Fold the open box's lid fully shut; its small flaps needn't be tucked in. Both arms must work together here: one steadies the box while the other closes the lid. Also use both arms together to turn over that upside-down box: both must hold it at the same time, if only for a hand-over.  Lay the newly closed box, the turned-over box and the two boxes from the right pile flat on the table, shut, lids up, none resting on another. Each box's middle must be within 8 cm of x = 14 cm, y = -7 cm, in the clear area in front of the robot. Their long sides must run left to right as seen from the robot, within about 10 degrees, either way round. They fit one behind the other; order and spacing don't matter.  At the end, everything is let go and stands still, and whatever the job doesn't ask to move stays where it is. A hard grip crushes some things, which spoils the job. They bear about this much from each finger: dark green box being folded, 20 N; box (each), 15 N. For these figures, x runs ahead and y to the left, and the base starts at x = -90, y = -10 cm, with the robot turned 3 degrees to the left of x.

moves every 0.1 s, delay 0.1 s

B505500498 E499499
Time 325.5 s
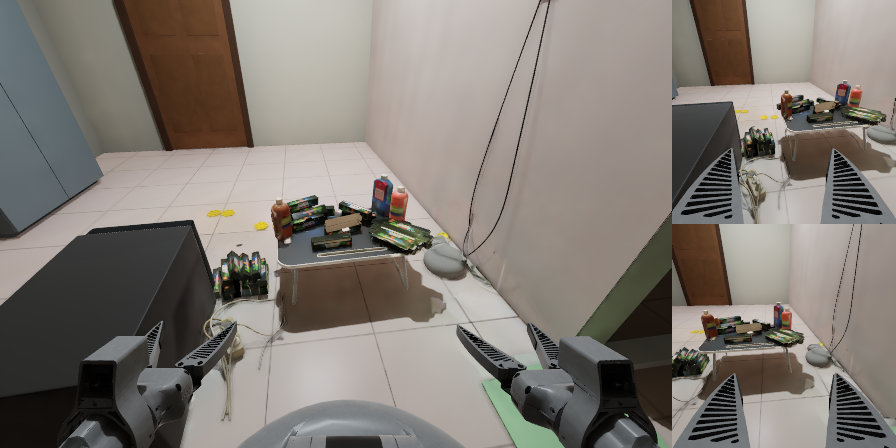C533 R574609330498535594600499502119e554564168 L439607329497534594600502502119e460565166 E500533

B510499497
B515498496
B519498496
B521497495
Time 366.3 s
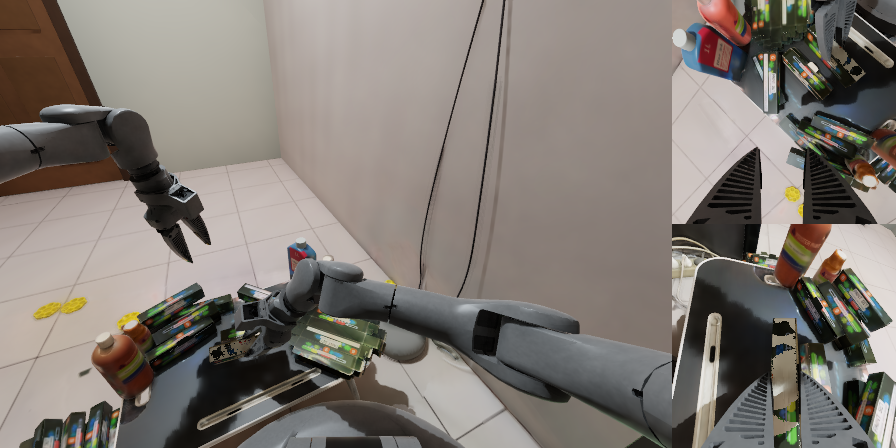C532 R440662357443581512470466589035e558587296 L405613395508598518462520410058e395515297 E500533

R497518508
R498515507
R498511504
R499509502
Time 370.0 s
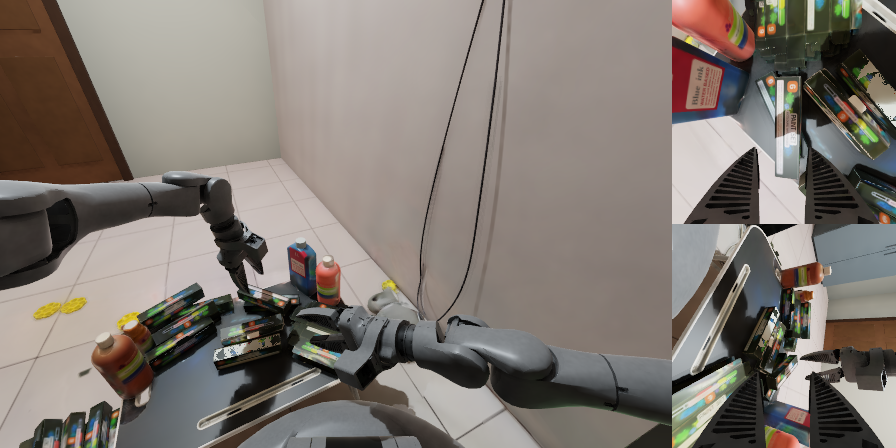C532 R481633351424546546462411527064e618576268 L434649402508598518463520409064e412529312 E500533

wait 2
L500509501
L500518502
L500524501500500501495
L501526501500500501495
L501523501
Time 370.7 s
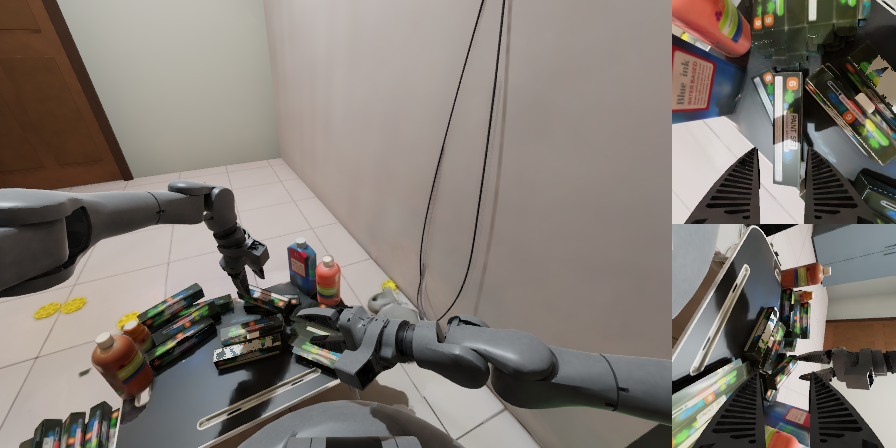C532 R481633351424546546462411527064e618576268 L434657403507598518462520410059e415533314 E500533

L501520500
L501516500
L500513500
L500507500500500500495
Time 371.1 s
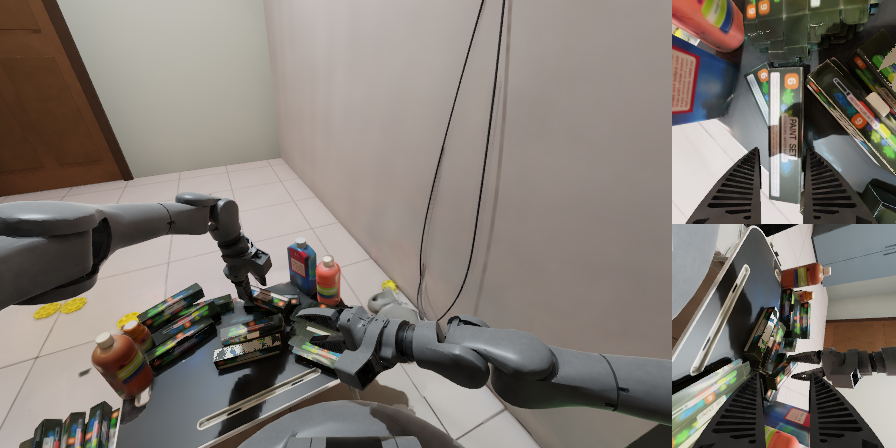C532 R481633351424546546462411527064e618576268 L435664404507598518462520410059e419537315 E500533

L500503500500500500495
L499501500500500500495
L499500500500499500495
L499500500500499500495
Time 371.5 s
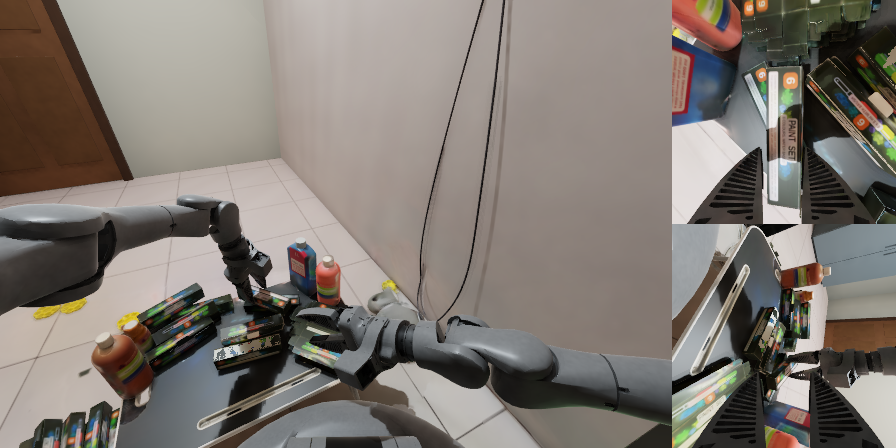C532 R481633351424546546462411527064e618576268 L435664403507598518462520410050e420537315 E500533

L499500500500500500495
L499500500500500500495
L500500500500500500495
hold
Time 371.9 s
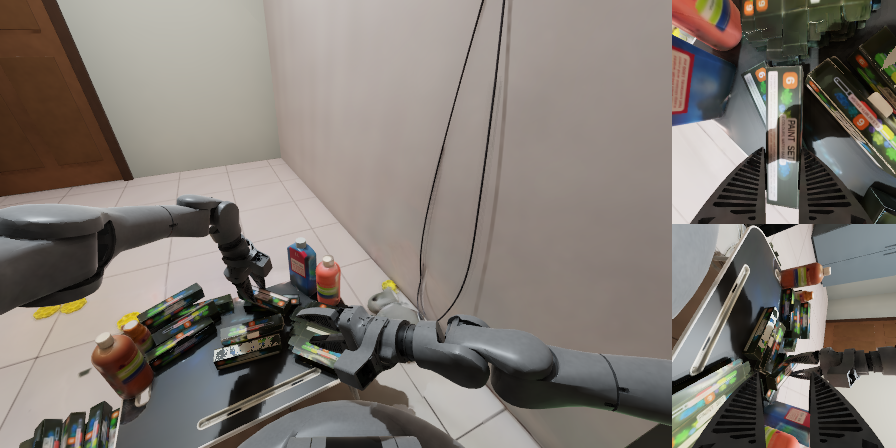C532 R481633351424546546462411527064e618576268 L435664403507598518462520409043e419537315 E500533

hold
hold
L500489500500500500495
L500478500500500500495
L502465494499496499495
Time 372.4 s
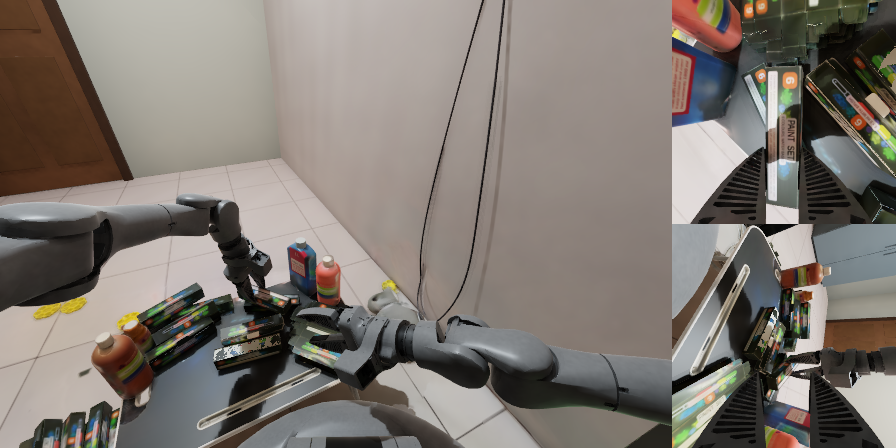C532 R481633351424546546462411527064e618576268 L435661403507598518462519410043e417535314 E500533

L505458487497492498508
L512467470492483495500
L518480456489476492500
L520489447487473492500
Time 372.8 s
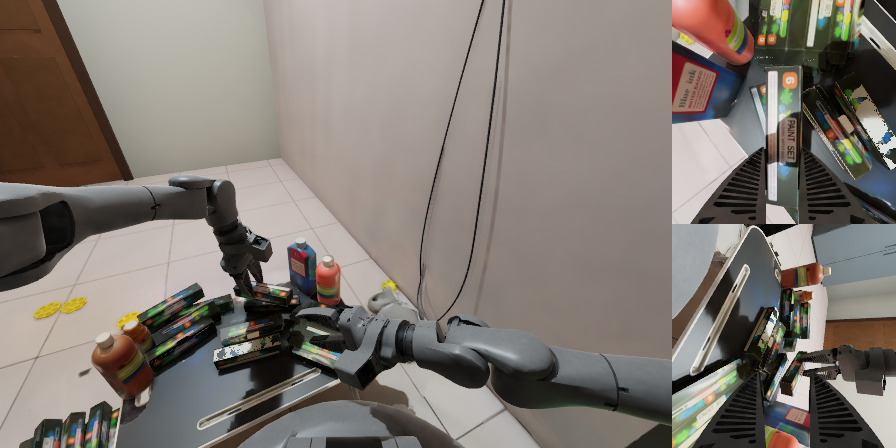C532 R481633351424546546462411527064e618576268 L440650391510599509484511402043e408528310 E500533

L519491445486472493500
L519491448487474493500
L518492451488476493500
L515495455489478494500
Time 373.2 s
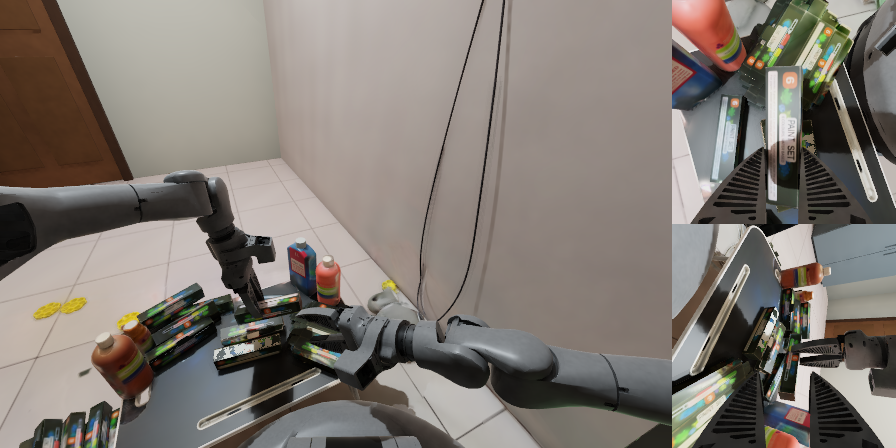C532 R481633351424546546462411527064e618576268 L448646370520598497521493402043e401527304 E500533

L513496458490480495500
L512496464491483495500
L510497468492485496500
L505499482495492498500
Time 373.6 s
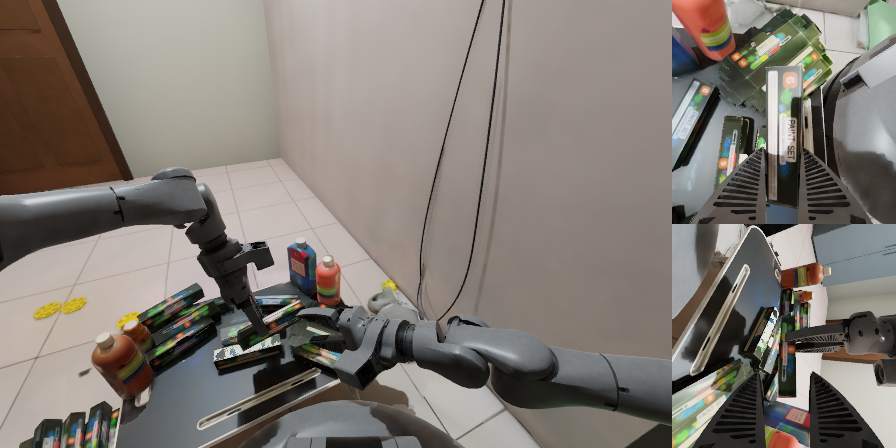C532 R481633351424546546462411527064e618576268 L453644356528596491543479412043e396528299 E500533

L501501492498498499500
L502500499
L502500499
L503499500
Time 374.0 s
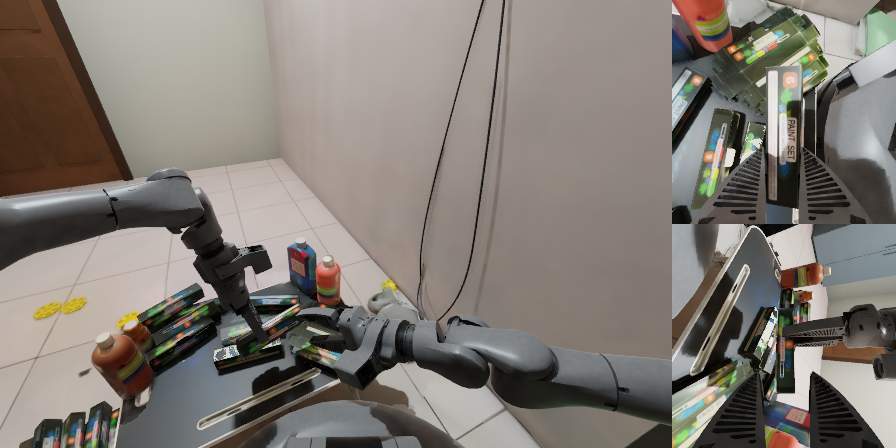C532 R481633351424546546462411527064e618576268 L453645354528595490545477414043e395528298 E500533

L503499500
L503499500
hold
hold
hold
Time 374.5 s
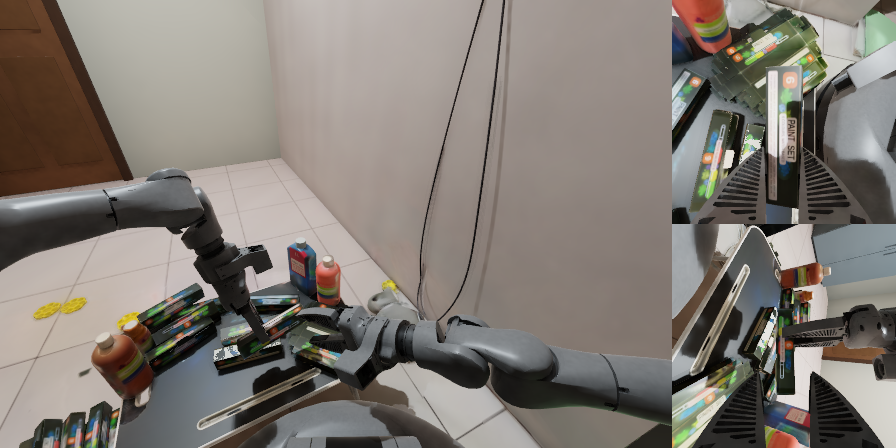C532 R481633351424546546462411527064e617577268 L454644354529595490545477414043e395528298 E500533

hold
R491506506501500501495
R482512512502500501495
R477516514502500501495
R475515515502499502495
R478513514502499501495
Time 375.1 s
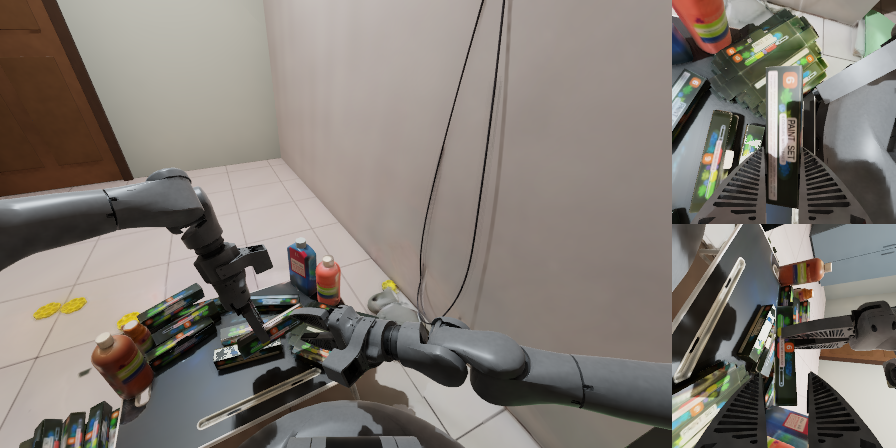C532 R473638357423543547465410525055e611582271 L454644354529595490545477414043e395528298 E500533

R480511512
R484507510
R487505508
R493502505501500500495
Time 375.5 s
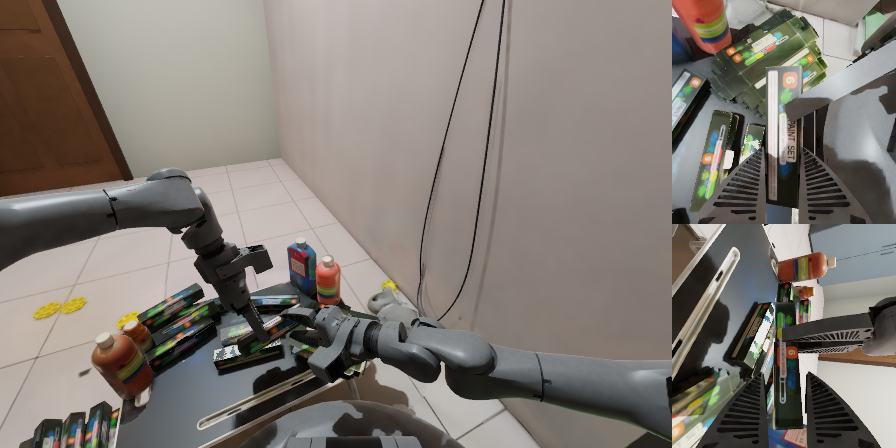C532 R467641360423543547465410524053e605586274 L454644354529595490545477414043e395528298 E500533

R497501502501500500495e497504499 Le502495502
R500501502501500500495 Le502495502
R501502500501500500495 L498498504
R501501501501500499495
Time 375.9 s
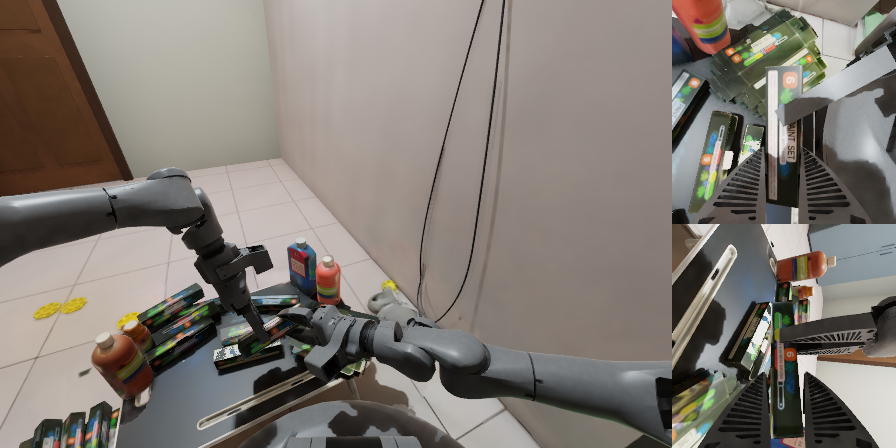C532 R466641360423542548466409524044e604587275 L454644354529595490545477414043e395527298 E500533

R501501501501500499495
R501501501500500499495
R501500501500500500495
hold
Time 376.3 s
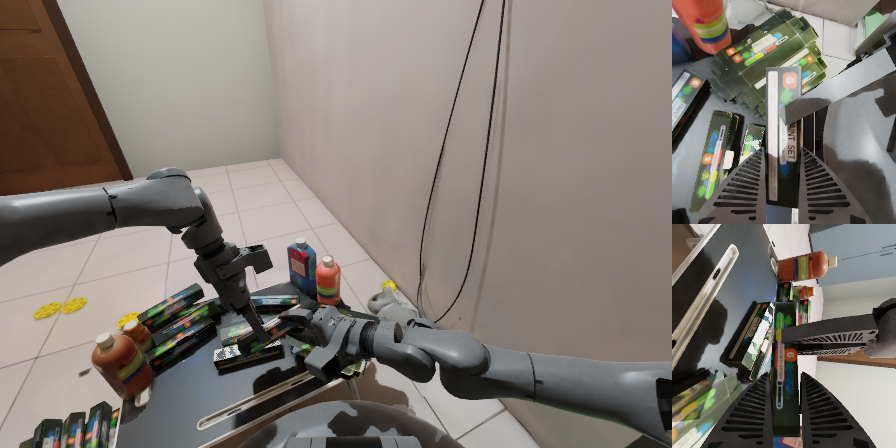C532 R466641360423542548465409523038e604587275 L454644354529595490545477414043e395527298 E500533

hold
hold
R500500501500500500495
R500500501500500500508
hold
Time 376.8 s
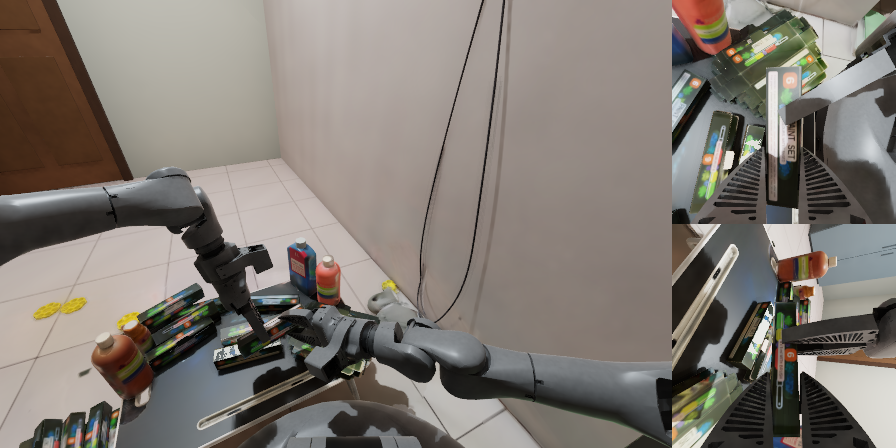C532 R466641361423542548465409523037e604587275 L454644354529595490545477413043e395527298 E500533

hold
hold
L500500499500500500521
L500500499500500500521
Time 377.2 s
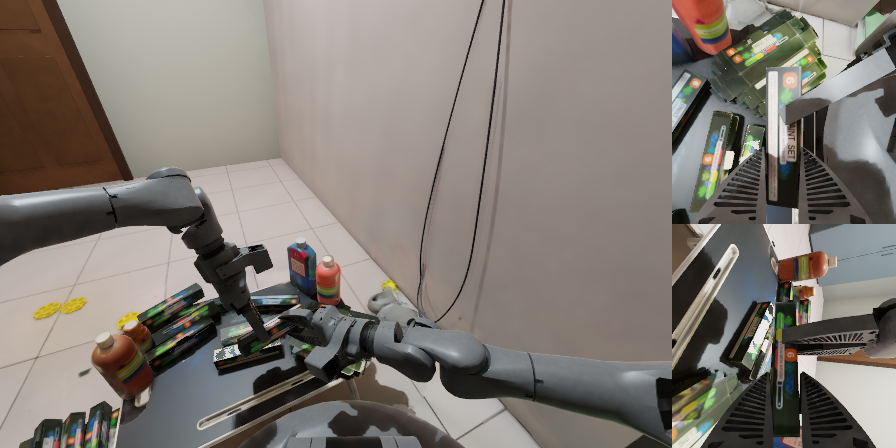C532 R466642361423542548465409523037e604587275 L454644354529595490545477414050e395527298 E500533

L501500499499500500513
hold
hold
hold
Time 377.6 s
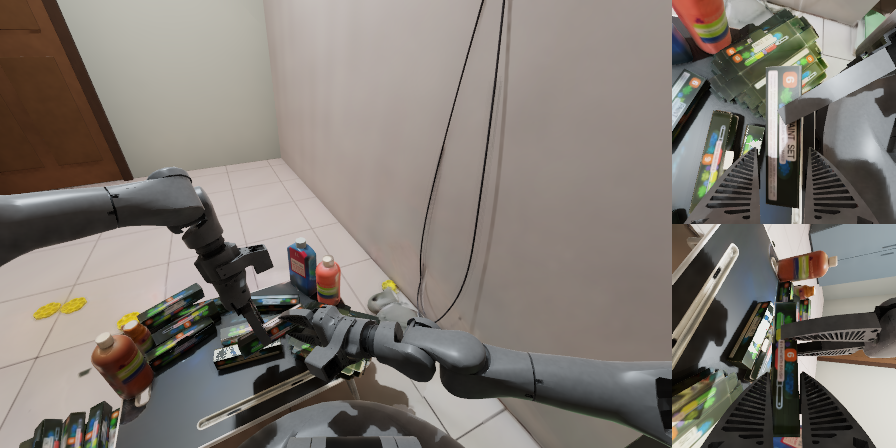C532 R466642361423542548465409523037e604587275 L454644354529595490545477414062e395526298 E500533

hold
L494482502
L489465504
L481467524505504504500
L478477539509508507500
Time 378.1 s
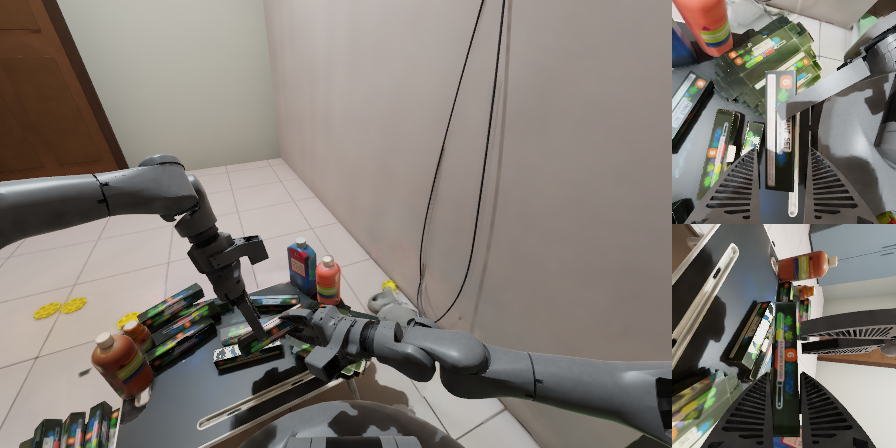C532 R466642361423542548465409523037e604587275 L449636356527596490544478413062e396523299 E500533

R497502497496502499500 L481497553512513509500
R494504494491503498500 L483514561514516511500
R489506491486505498500 L487522558513516511500
R487507490483506497500 L489522555512515510500
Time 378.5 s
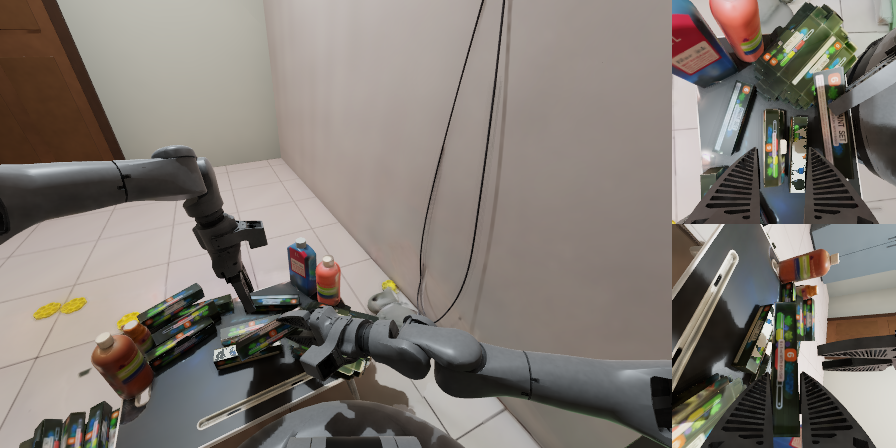C532 R465644359426550546464414536037e600589277 L441638379512599504527500404062e402521305 E500533

R484508486479508496500 L489522547510514509500
R481509485476509496500 L490521543509512508500
R480508485476508497500 L491518537508511507500
R481508486478508496500 L492516532507510507500
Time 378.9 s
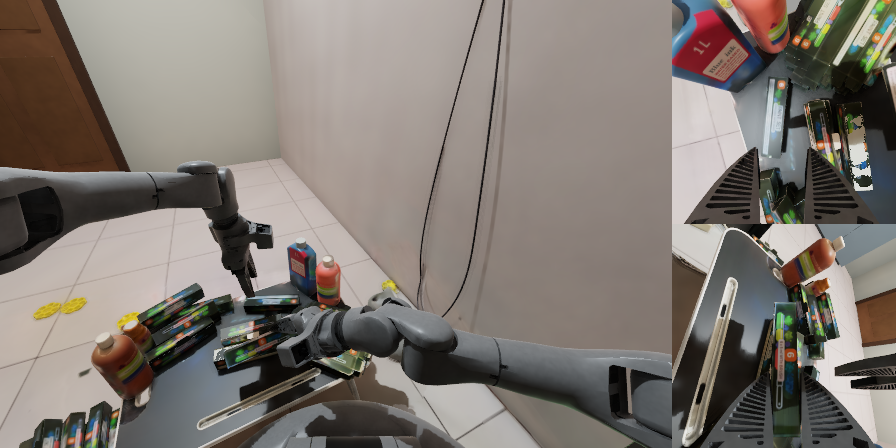C532 R458648353434567534465433565037e590592282 L435645397501599516510516402062e409524311 E500533

R484509488480508496500e461507512 L497510518504506504500
R484508489481507497500e463506510 L501505505
R487511487483506497500 L500502501
R488511488485505497500 L500502501
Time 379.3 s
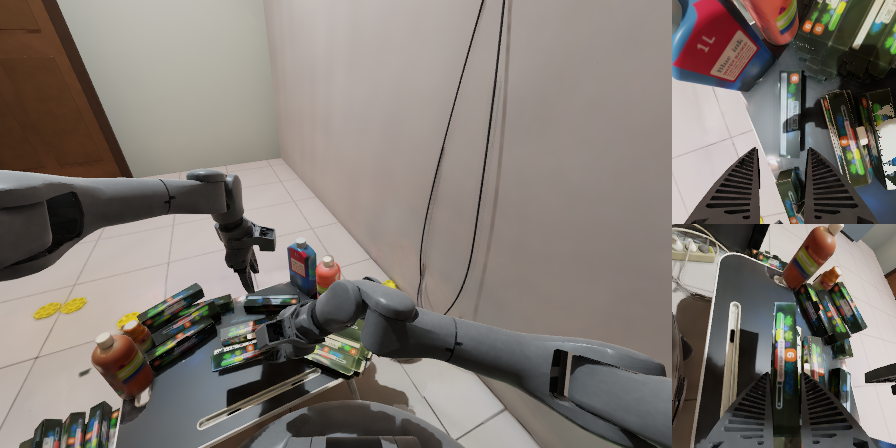C532 R453653348441578521470455584037e576593287 L435648401499598519505519402062e412526312 E500533

R491512493489504498500 L500502501
R494515496492503499500
R498511497495502499500
R500505497
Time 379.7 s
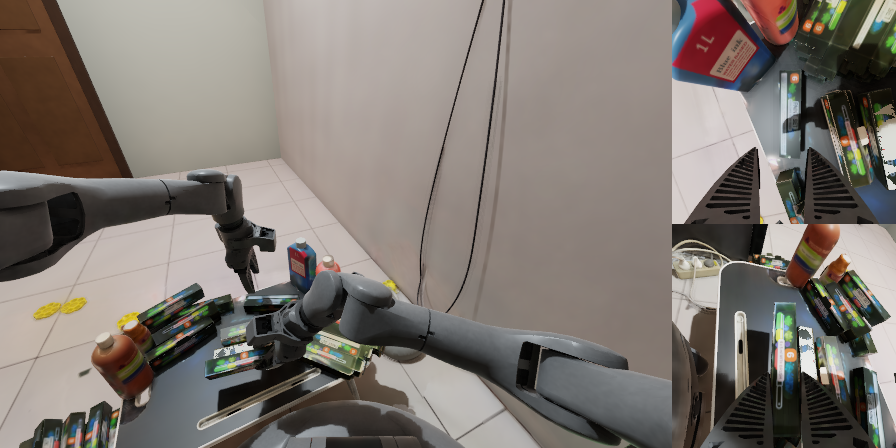C532 R451657347443581515473465590037e569593288 L435648401499598519504519402062e413526313 E500533

R501503496
R501503497
R501503497
R501503497
R501502498
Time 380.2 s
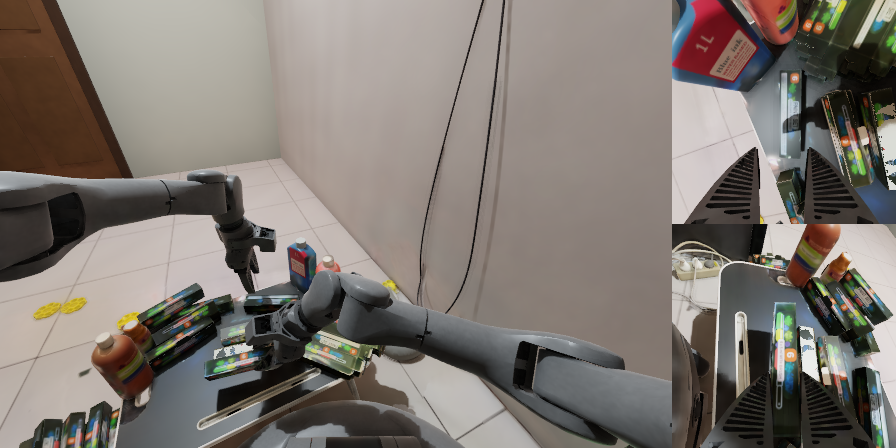C532 R450657346443581514473466590037e569594288 L435648401499598519504519402062e413526313 E500533

R501502499
hold
hold
hold
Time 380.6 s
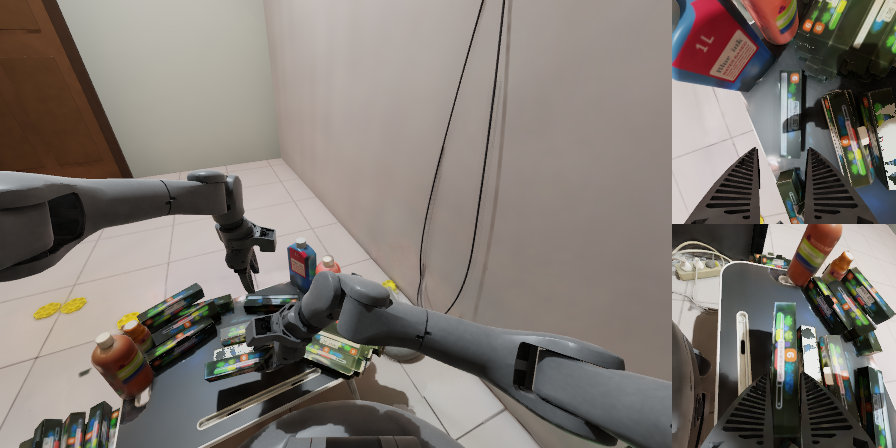C532 R451657346444581514473466590037e568594288 L435648401499598519504519402062e413526313 E500533

hold
R499506502501499499500
R497512505
R495514506501498499500
R495513508501498499500
R495512508
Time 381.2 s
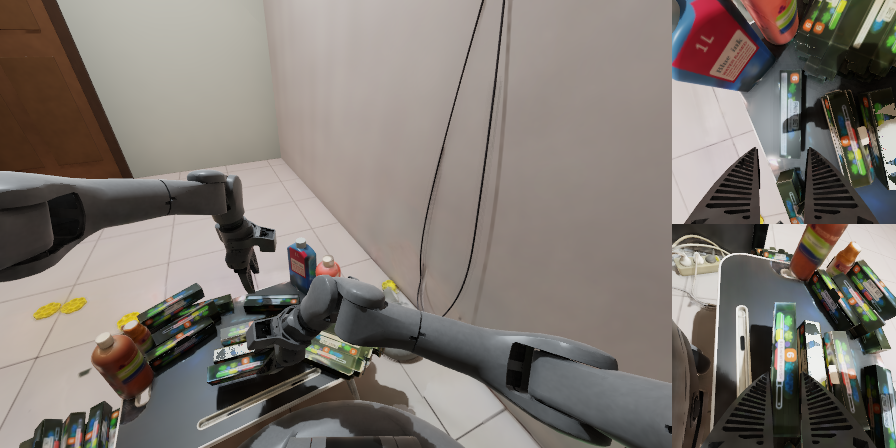C532 R450663347445583513471467590037e566594288 L435648401499598519504519402062e413526313 E500533

R495512508502499499500
R495512508
R495511510
R496506511
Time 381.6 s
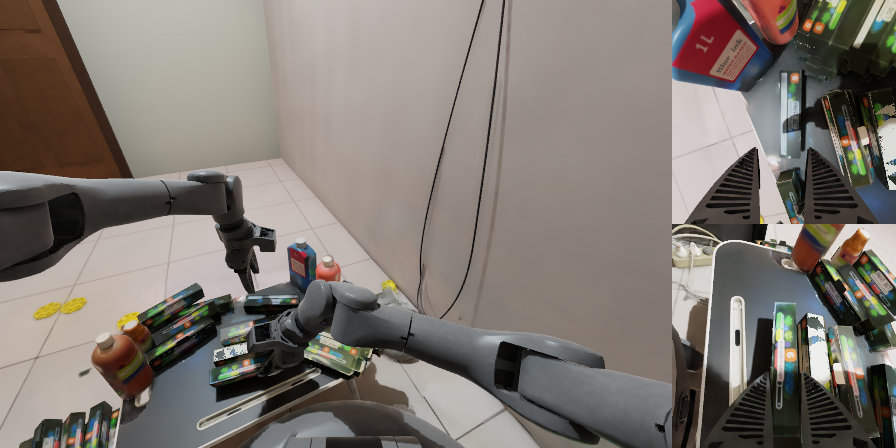C532 R449669350446583513471467590037e563594289 L435648401499598519504519402062e413526313 E500533

R496502510
R497499505501499500514
R498498500501499500511
R498498498501499500506
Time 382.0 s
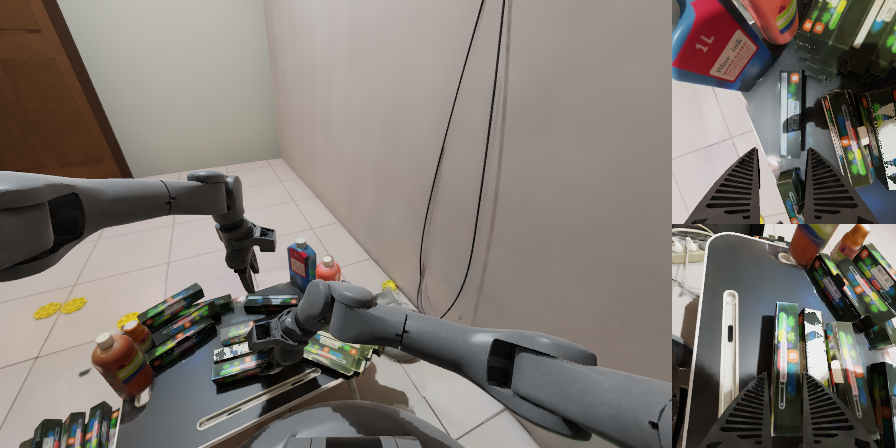C532 R449670352446583513470467590048e562593289 L435648401499598519504519402062e413526313 E500533

R499498499
hold
hold
hold
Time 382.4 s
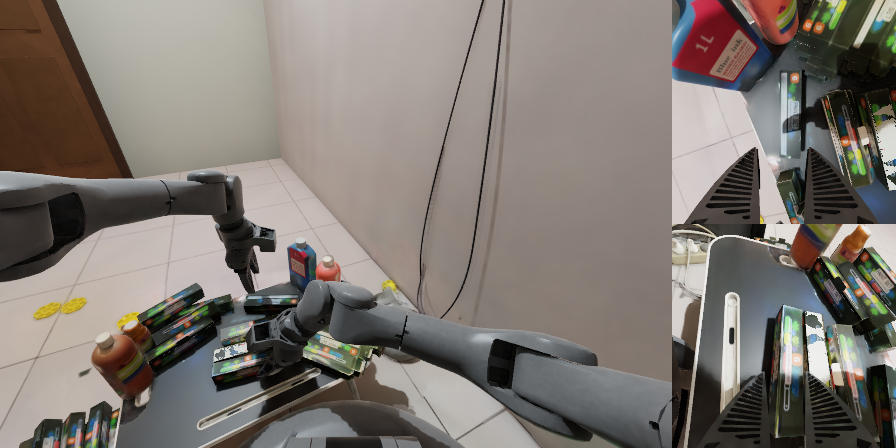C532 R448670351446583513470467589048e563593289 L435648401499598519504519402062e413527313 E500533

R503491499 L499511499
R505483497 L499521499
R512472500505499501500 L500526498
R518465504509498502500 L501526498
R527464510517494504500 L501516498
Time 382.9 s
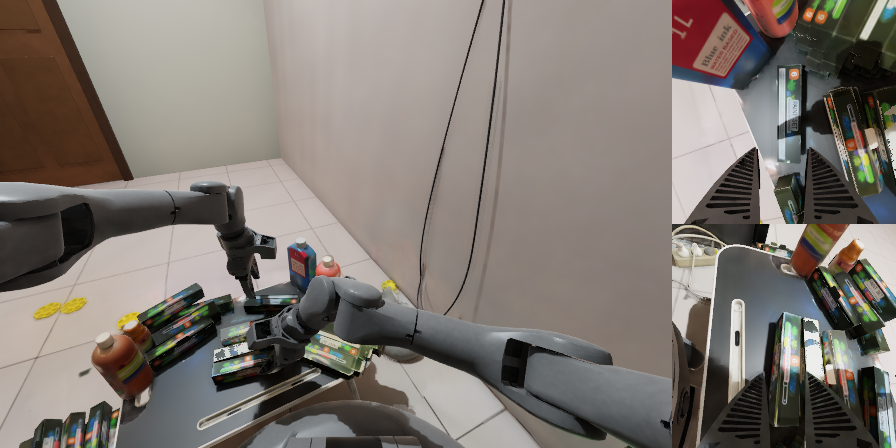C532 R452660350444581517469461587048e571593288 L434657401498598520504520402062e414530313 E500533

R533466515522492505500 L502506498
R535470516524491505507
R534473517525491504507
R532477516523491504508
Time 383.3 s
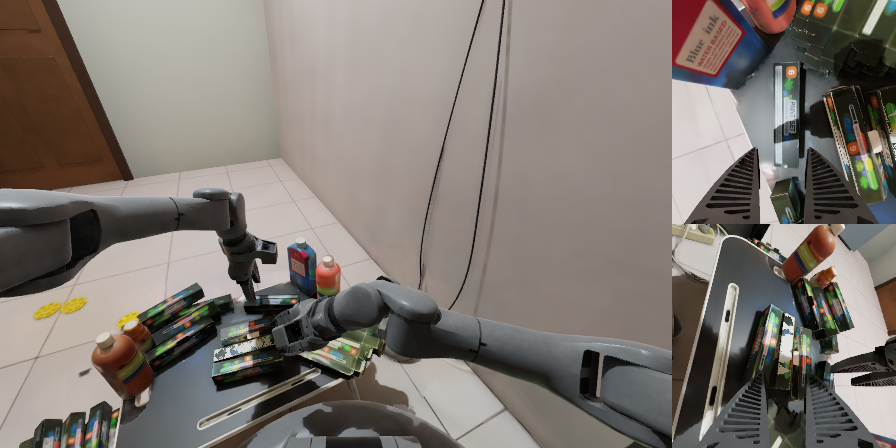C532 R464646357436568535464433564054e591590283 L434658401498598519504519402062e415532314 E500533

R530479513521491504505
R527481512519492504507
R525482510518493503505e528490480
R521485509515494502500e521491483
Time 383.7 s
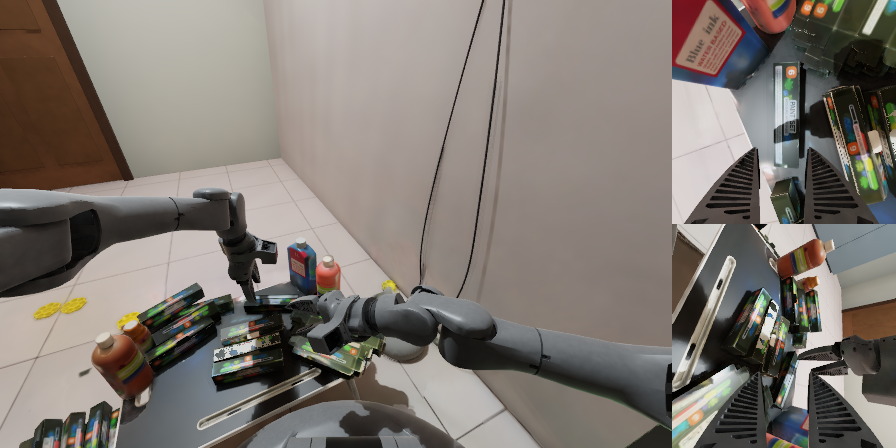C532 R474636364428552545462415538062e606585276 L434658401498598519504519402062e415532314 E500533

R518489505513494502500
R511494504507497501500
R505500501
hold
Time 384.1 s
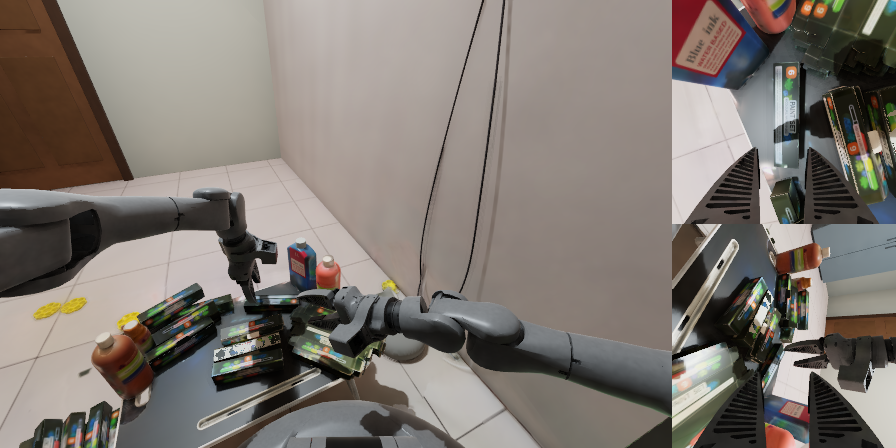C532 R479633365425546547462411527062e611583272 L434658401499598519504519402062e415532314 E500533

hold
L500509501
L500518502
L500525502
L500526502
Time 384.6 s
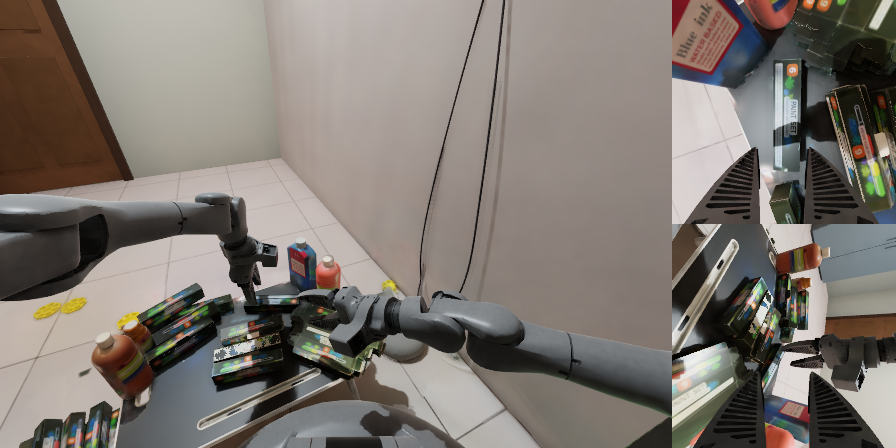C532 R478633365425546547463411527062e611583272 L434663402498598520504520402062e418535315 E500533

L501523501500499500495
L501520500500499500495
L501516500
L500513500
